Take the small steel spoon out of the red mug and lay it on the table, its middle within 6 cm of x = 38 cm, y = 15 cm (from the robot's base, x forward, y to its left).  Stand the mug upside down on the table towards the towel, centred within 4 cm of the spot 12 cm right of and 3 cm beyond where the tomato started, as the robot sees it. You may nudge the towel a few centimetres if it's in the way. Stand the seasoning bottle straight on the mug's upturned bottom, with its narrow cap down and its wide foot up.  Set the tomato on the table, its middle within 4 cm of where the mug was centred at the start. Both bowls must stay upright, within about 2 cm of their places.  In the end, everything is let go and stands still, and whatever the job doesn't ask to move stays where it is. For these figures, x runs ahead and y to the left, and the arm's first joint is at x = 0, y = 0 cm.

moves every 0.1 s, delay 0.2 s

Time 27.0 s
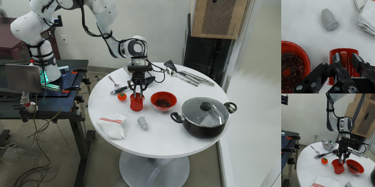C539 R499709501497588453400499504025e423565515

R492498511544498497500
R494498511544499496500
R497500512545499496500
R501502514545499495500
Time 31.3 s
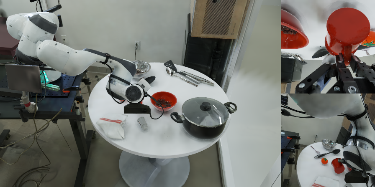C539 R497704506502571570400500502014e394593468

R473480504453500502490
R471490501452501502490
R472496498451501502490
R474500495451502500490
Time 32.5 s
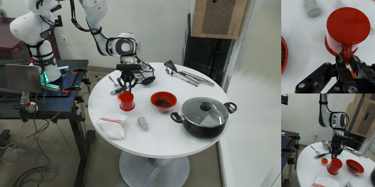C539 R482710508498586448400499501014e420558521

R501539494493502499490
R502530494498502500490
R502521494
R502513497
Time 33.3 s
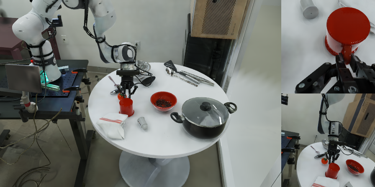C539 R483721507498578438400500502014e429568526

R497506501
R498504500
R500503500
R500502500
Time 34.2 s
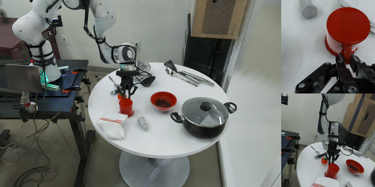C539 R482723507498578438400500503020e429569527

hold
R502497500
R501497500
R500498500
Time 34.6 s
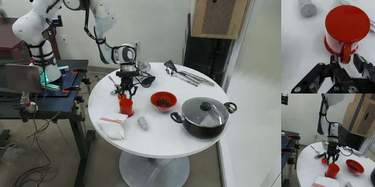C539 R482723507498578438400499503032e430569527

R499498500
R499498500
R499498500
R499498500
R499491504
R499485508
R495473521505499500500
R489463534510500500500
R477468549519499501540
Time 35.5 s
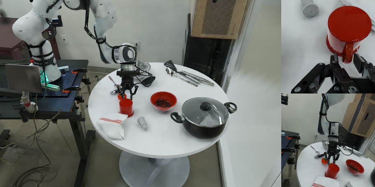C539 R484721510499579439400501502032e428566528

R469477557527499501540
R467489547526499502540
R469498533523499502539
R478500518515500502531
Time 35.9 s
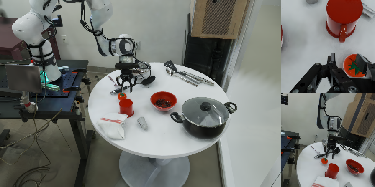C539 R479715525501590456400501501054e423560527

R485500511510500502523
R492498507506500502515
R495497507505500501507
R496496506505500501500
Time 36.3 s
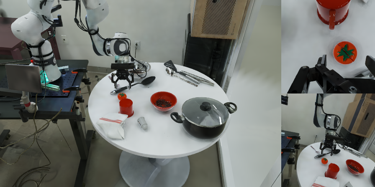C539 R475716527500593462400501501081e421558525

R496496505504500501500
R496496503503500501500
R497497501
R498498501
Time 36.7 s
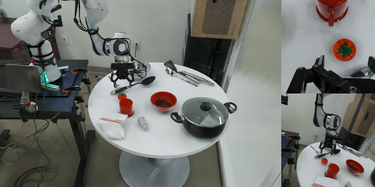C539 R475716529499594465400500501081e420557524

hold
hold
hold
hold
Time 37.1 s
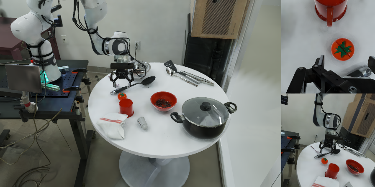C539 R474715529499594466400500501081e420557523

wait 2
R500506498
R500511496
R499524491
R499537486
R501545485
R504548486
R508540490
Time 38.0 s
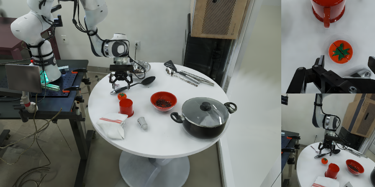C539 R472720526498594466400498501081e421560522

R510531494
R511521497
R511514499498500497500
R510510499498499497500
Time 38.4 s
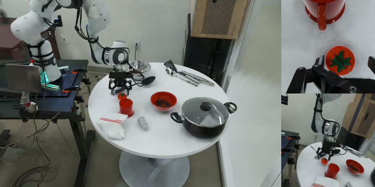C539 R471728524497594467400497501081e425565520

R509509499498499497500
R508509499
R508509498
R507508499499500499460
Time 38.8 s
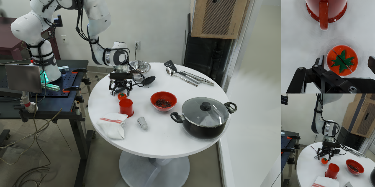C539 R472729523499594466400499501081e427567521

R505506500500500499460
R503504500500500500460
R501502499500500500460
R500500499500500500460
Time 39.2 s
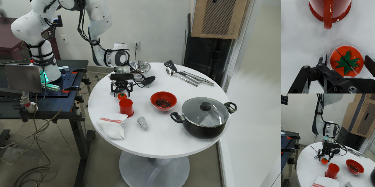C539 R474731523499594466400500501062e428568521

R498500500500500500460
R498500500500500500460
R498500500500500500460
R498500500
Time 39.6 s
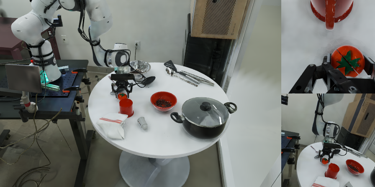C539 R474731523500594466400500501057e428568522

R498500500
R498500500
R498500500
R501493502500499501490
R505487503500498501490
R520477510500494501490
R534468516500490501490
R554468524500487500490
R566472527499485500490
R575481529497484501490
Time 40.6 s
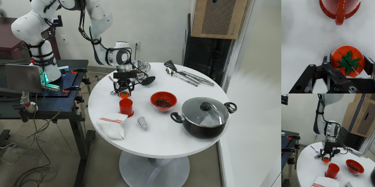C539 R482727528503595468400501493057e428568523

R579490532497484502490
R581500534498484503490
R582507535498484504490
R575516531499485504490
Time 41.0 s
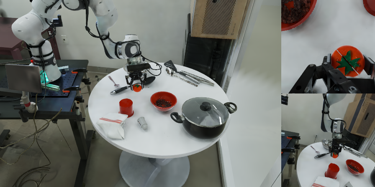C539 R504721537511594468403503477057e430571526

R567523527499487504490
R549528519499491504490
R535529512499494504490
R521522506500497504490
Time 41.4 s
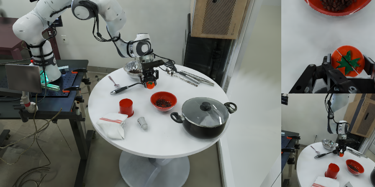C539 R524726546516594468408502462057e437584530

R513514502500499503490
R508505499
R504501500500500503490
R501501500500500503490
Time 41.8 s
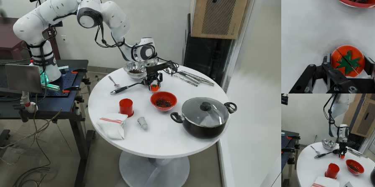C539 R528731547516594469408503460057e439591531

R500501500500500503490
R500501500500500503517
R500501500500500503517
R500501500500501503517
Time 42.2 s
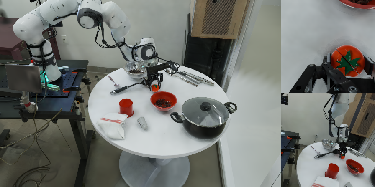C539 R529731547516594469409502460059e440592531

R500500501500501503512
R501498501
R502496501
R501497500
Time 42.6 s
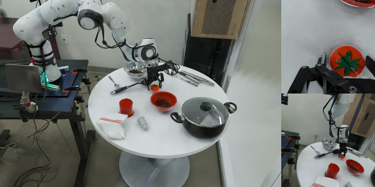C539 R528732547513594469408500460073e440592532

R500498499
R499499499
R498499499
R499499499
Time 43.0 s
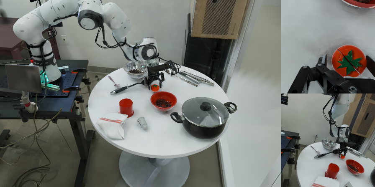C539 R529731547513594469408500460073e440592532

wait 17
R498491502
R497484504
R493468501
R490454496499500499500
R483451474
R478452454497500500500
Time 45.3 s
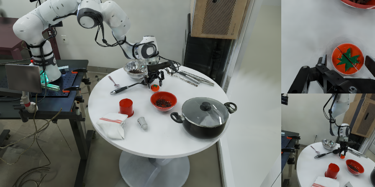C539 R528724548514594469408500460073e437586530

R472465433497501500500
R469478422
R470489419498500498500
R472495420498499497500
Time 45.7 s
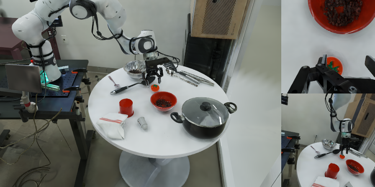C539 R523714532512593466408498462073e433576525

R474497422498498497500
R476497423498498497500
R478498423499498496500
R479498422499498496500
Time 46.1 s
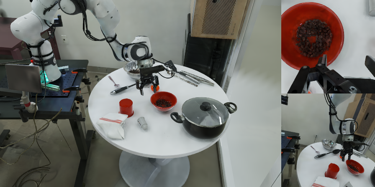C539 R514714506512592463407497463073e427570516

R481501426499498496500
R483503430499497497500
R489503448499497497500
R494503464499497497500
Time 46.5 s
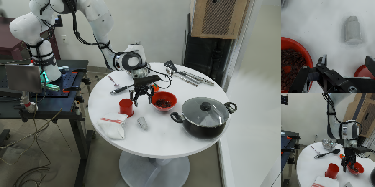C539 R506714480513591461407498464073e424569509

R501502483500497497500
R506502496500497498500
R508502502501497498500
R508502503501497498500
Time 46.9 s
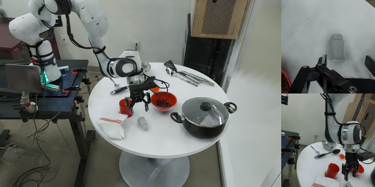C539 R502714471513591460407498464073e422569505

R508502503501497498500
R508502503501497498500
R507503502500498498500
R506503500
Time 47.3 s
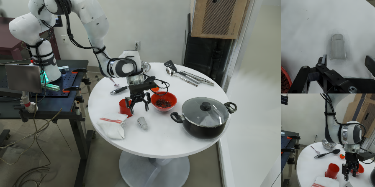C539 R503714471514591461407498463073e422569505

R505503499
R504502498
R504502498
R504501498
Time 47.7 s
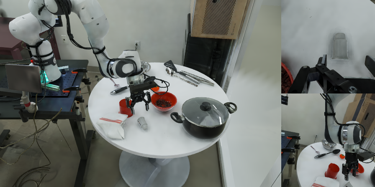C539 R503715472515591461408499461073e422569505

R503501499
hold
hold
hold
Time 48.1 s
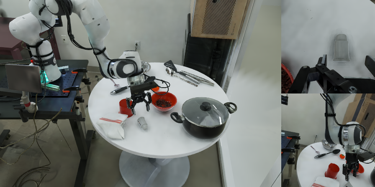C539 R504715471516591461408500462073e423570505

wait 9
R499502499
R500505498
R502515494
R504524490
R507533487
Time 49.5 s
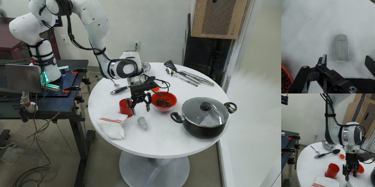C539 R504716471516591460407499462073e424572505

R510539486
R511537487501499499500
R512533489
R511524492
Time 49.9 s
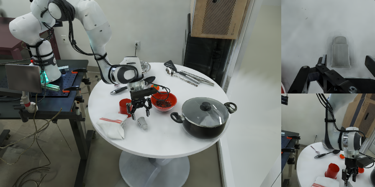C539 R504726467515591460407498462073e426579503

R510515494
R508508497
R507503498
R505502499
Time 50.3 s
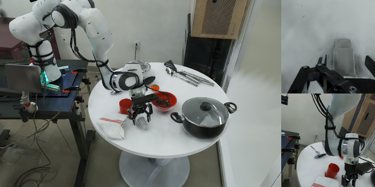C539 R506731465515591461407499462073e428584502

R504501499
R503502500
R502502500
R501502500500499500460
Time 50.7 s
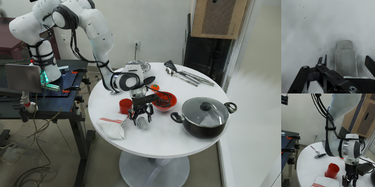C539 R507731465516591461408500462073e428584502

R501501500500499500460
R500500500500500500460
R500499500500500500460
R500499500500500500460
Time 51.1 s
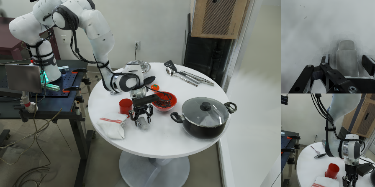C539 R507731465516591461408500461050e428585501

R500499500500500500460
R499500500500500500460
R499500500500500500460
R499500500500500500460
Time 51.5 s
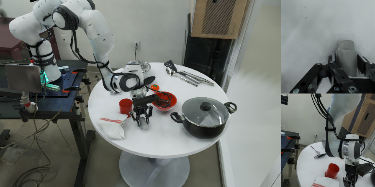C539 R507731465516591461408500461039e428585501

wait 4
R499493501501500501490
R499486502
R497472504508501503490
R494457507515501506490
R487445511526502509490
R478438512533502513490
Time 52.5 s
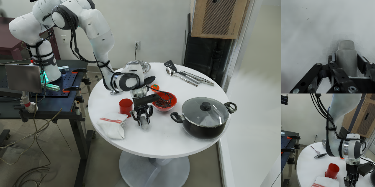C539 R509728466516593466408502462039e425583498

R472437517538502515490
R470439523541501515490
R468449533543500514490
R470457540543499513490
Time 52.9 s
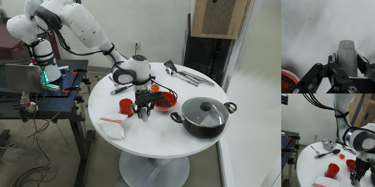C539 R505711467503600498405502468039e413576487

R470468546544499513490
R471476551545500512490
R471485553546501511490
R471491553547501511490
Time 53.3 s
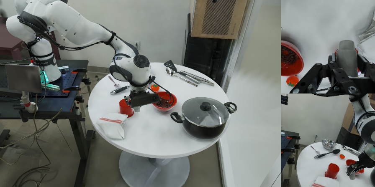C539 R493701478487590541404499472039e403579477

R473495549545502509490
R477497545544502508490
R485494535536502505490
R492491527529501503490
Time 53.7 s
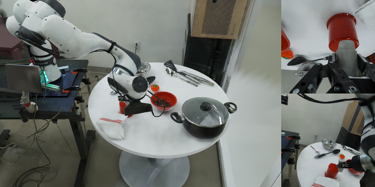C539 R482703491478566572403496475039e402590472

R499485517520500500490
R503483510513499498490
R503483507509499497490
R503483507508498497490
